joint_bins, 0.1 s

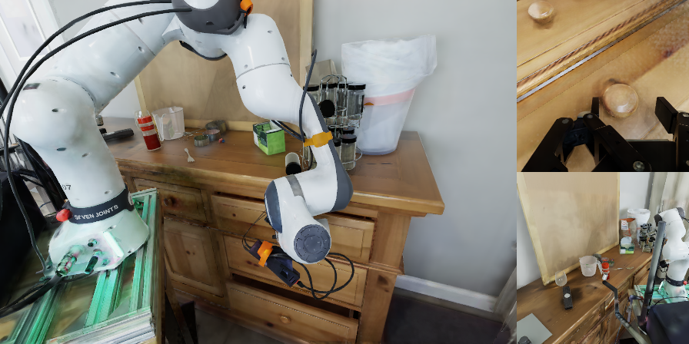R joints 5 54 -28 -123 88 104 -126, 435 -7 -173, 15 80 -58, -59 54 60, 65. Camera 201 -579 352, 26 85 -46, 94 -33 -8

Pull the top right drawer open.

128 128 128 128 128 128 128 188
